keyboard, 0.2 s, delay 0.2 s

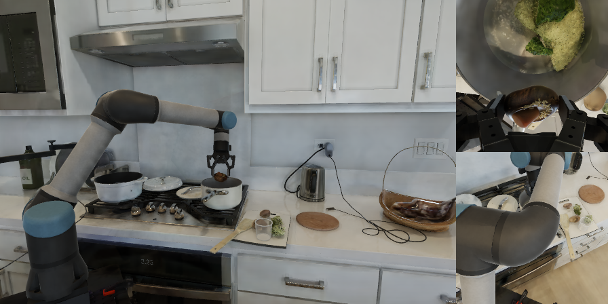R -37 305 1151, -2 93 -37, 100 0 -5, 59. Camera 512, 0 17 99, 100 1 0

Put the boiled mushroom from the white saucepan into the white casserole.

-
